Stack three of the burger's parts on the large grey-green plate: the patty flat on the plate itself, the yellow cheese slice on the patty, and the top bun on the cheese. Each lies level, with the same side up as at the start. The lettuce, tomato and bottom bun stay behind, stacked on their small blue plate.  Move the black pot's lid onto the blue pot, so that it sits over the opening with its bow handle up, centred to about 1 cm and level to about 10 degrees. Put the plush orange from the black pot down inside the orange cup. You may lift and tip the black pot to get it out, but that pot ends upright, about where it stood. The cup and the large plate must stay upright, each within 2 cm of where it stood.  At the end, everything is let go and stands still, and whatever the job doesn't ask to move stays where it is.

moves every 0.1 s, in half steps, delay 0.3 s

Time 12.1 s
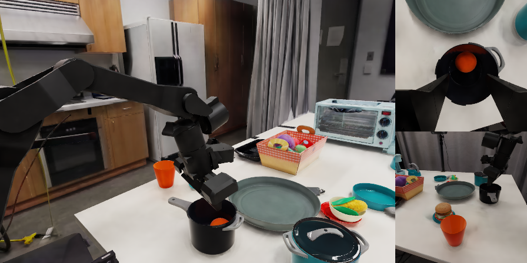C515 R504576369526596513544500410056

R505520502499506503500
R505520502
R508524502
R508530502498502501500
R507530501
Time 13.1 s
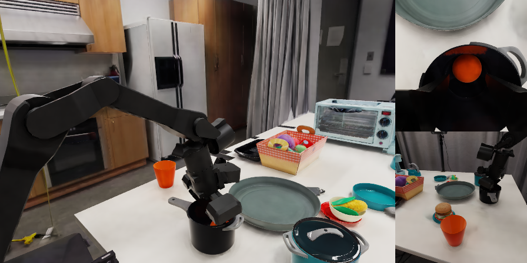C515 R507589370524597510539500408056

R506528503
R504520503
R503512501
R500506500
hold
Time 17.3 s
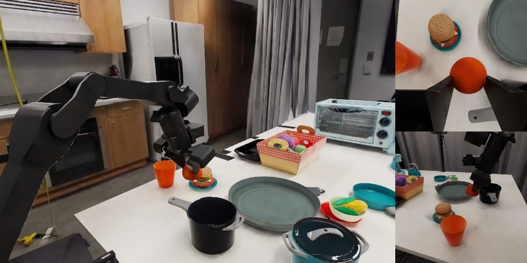C515 R484572415523590537582503443040

R462498536505484497500
R497500506
hold
hold
hold
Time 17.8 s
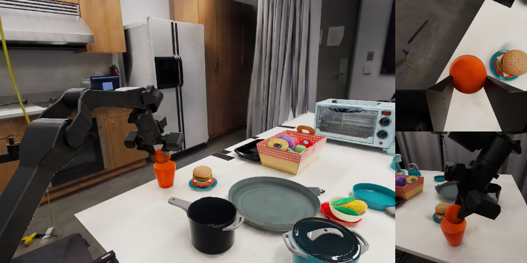C515 R466572435516585550595500470040

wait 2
R502510504
R501522511
R504530512
R504526512
R502526508
R501526506
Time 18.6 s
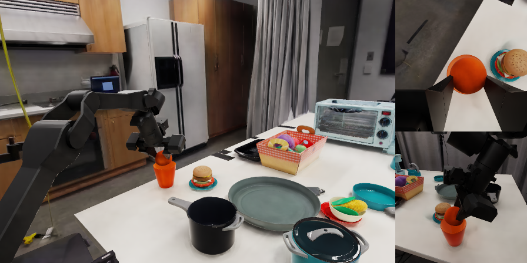C515 R466575436516585550595500470040

R502524504497500499500
R502516504
R501510502
R501506502
hold
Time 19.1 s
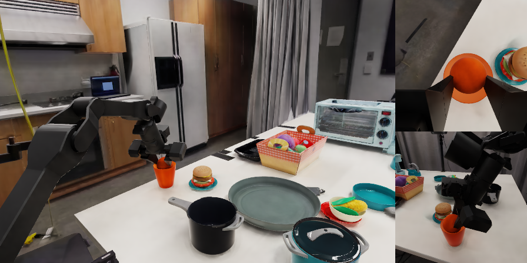C515 R467582438515586549595500470040

hold
R502500499500500500514
R502500499500500500510
R499502498500500500506
hold
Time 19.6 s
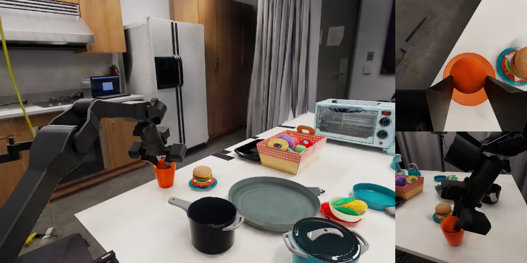C515 R466582438515586549595500470042

hold
hold
R499488498
R497476495
R499470494502500499500
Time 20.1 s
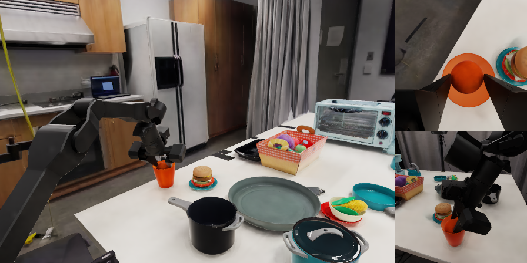C515 R466582438515586549595500470051

R498478496
R499482494502500499505
R498476492502500499505
R497476495
R501488497500500500528
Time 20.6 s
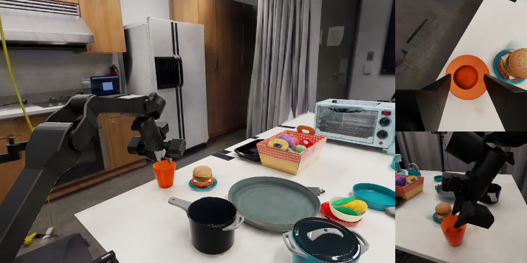C515 R466578437516585550595500470051

R501496497500500500528
R500498500500500500515
hold
hold
hold
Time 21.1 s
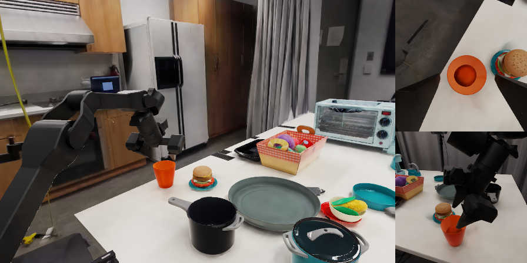C515 R466574436516585550595500470085

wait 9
R539506493504498500500
R624516470512492498500
R691526441519488492500
R667522436518490491500
R577508466511494494500
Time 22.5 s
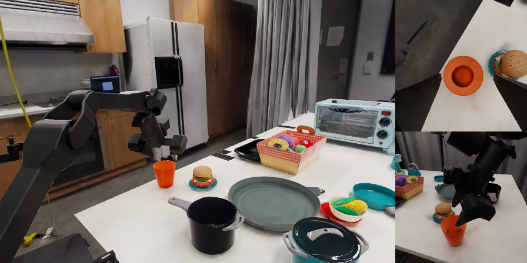C515 R471575435515584552596501471081

R511502494
R493500504
hold
hold
hold
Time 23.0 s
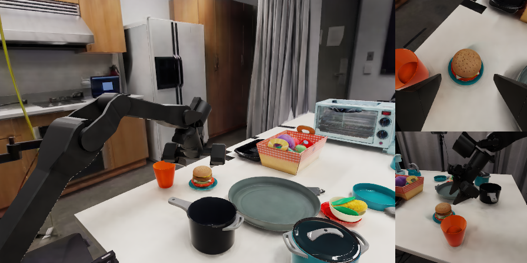C515 R497578426515578561597500476081

hold
R503508505
R503518514
R507524517500502500500
R506524520
R508522519502502499500
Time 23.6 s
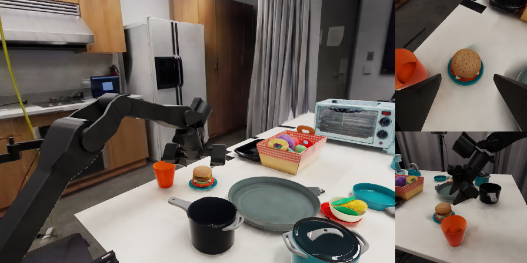C515 R497580427515578561597500476081

R507520517
R504522516
R504522516
R507520517
R504516516
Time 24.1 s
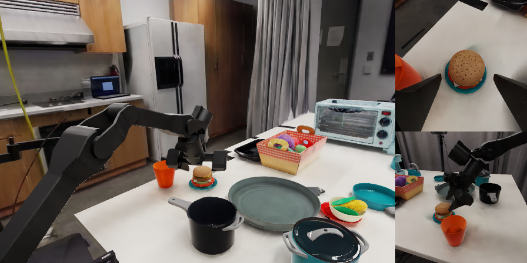C515 R498585431516577562597500476081

R505514513
R505512509
R501508506
R503506505
R500504504501502502460
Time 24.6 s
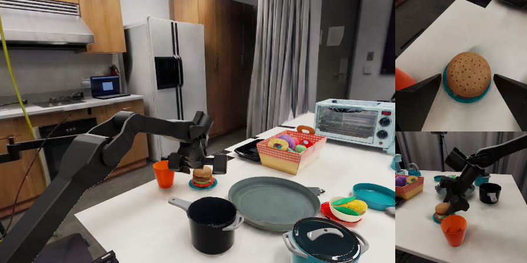C515 R499590435515577562597500476081

R499500503501502502460
R502500499500500500460
R502500499499500498460
R500500500500500500460
R498500501500500500460
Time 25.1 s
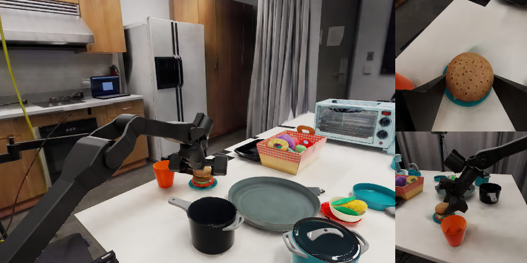C515 R499591436515577562597501475062

R501488497
R501476493
R496470493
R499470494
R497472495
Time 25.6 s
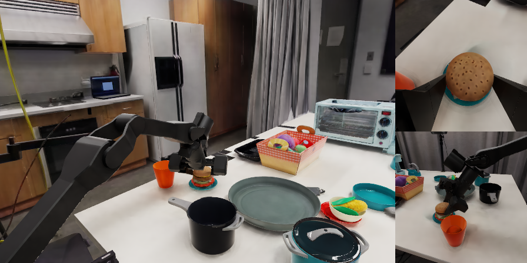C515 R499590435515577562597501475062

R498478496
R499488498
hold
hold
hold
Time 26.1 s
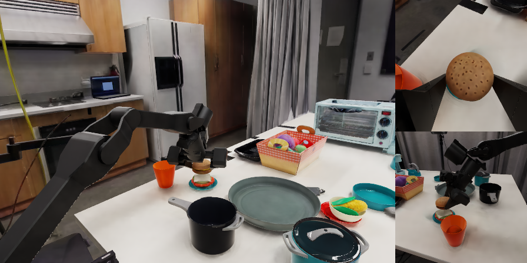C515 R499583434516577562597501475062

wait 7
R498504501
hold
hold
hold
R532502483500510500490
R608510435498538501490
R689512374500568500490
R724514329503586501490
R698512322503582501490
R625508370503556501490
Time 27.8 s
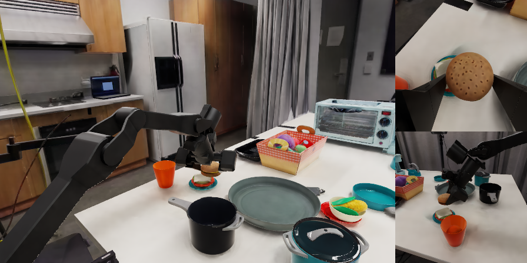C515 R512585426525577558592501460062

R550504444502524499490
R506500494
R497498506
R498498501
hold
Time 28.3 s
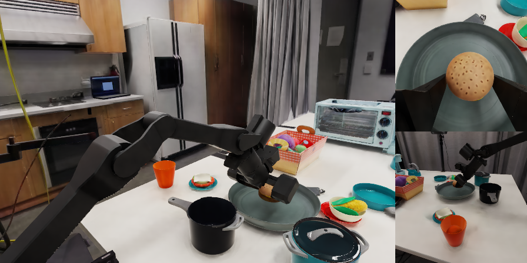C515 R546587396550577540562501422062

hold
hold
hold
hold
R504508503
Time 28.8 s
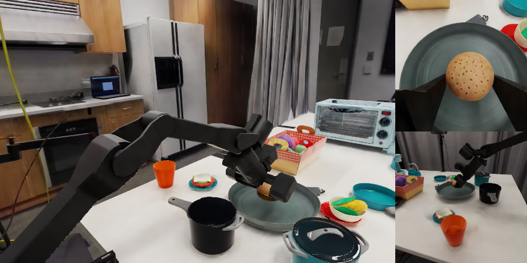C515 R545587397550577541562501422062

R506518503
R509516504
R505516504
R506512503
R506512503
R505512504
R504508503
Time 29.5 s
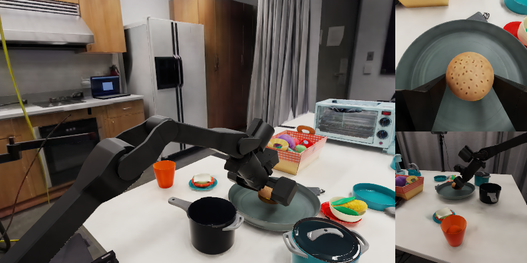C515 R546590397550577541562501422062

R504506503
R501508502
R501508502
R501510502498498501490
R503508501
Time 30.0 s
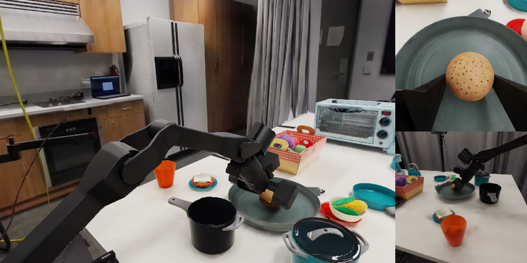C515 R547592398550577541562501422062

R503510501
R503510501
R504508503
R504508503
R502508504
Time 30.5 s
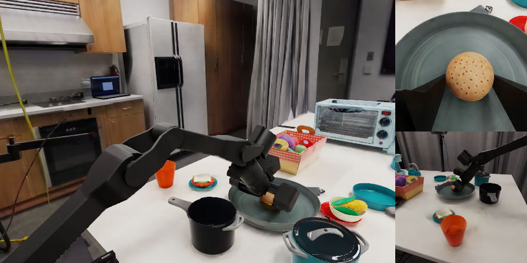C515 R548595398550577540563500422062

R501506502
hold
hold
hold
hold
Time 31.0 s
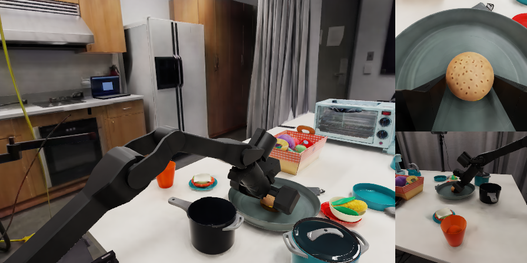C515 R548596398550577540563500422062

hold
R500502500500500500518
R500502500500500500518
R500500500500500500517
hold
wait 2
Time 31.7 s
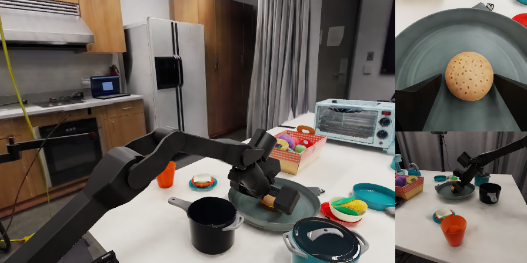C515 R548597398550577540563500422080

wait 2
R494490494
R488480490
R484480488
R489482492
R490482490500500500506
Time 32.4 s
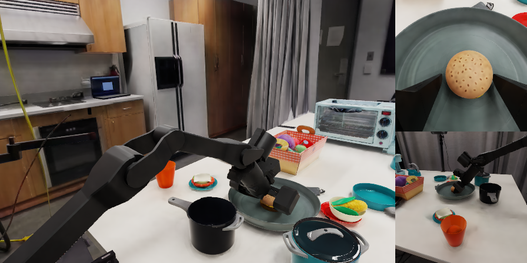C515 R548596398549577540563500422078

R489480488500500500506
R486478487
R484478488
R484478488
R484476488
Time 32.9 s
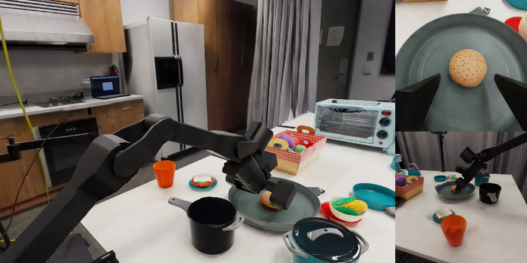C515 R544590395550577540563500422084

R484478488
R488480490
R494490494
R498498496
hold
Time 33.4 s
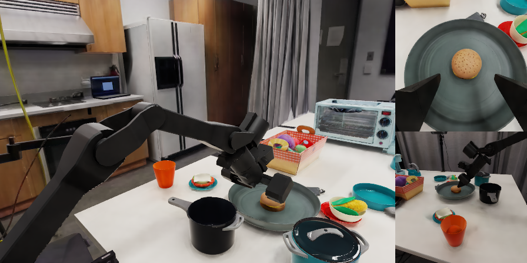C515 R541584392550577540563500422084

hold
hold
hold
hold
hold
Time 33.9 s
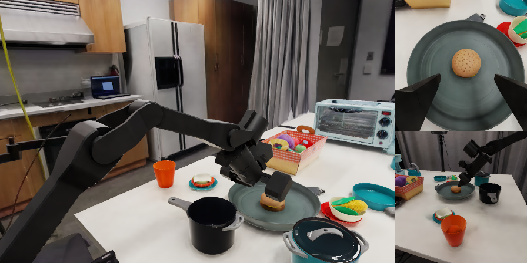C515 R541584392550577540563500422084

hold
hold
hold
hold
hold
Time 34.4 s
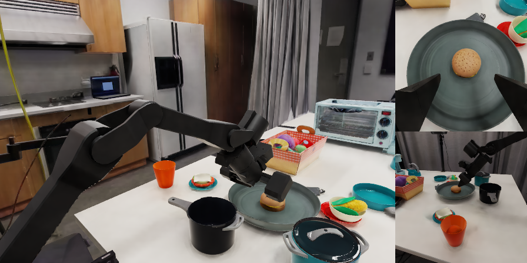C515 R541584392550577540563500422084

hold
hold
hold
hold
hold
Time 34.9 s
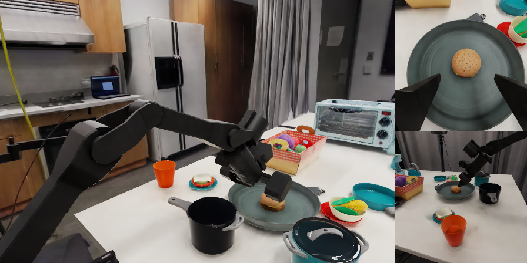C515 R541584392550577540563500422084

done
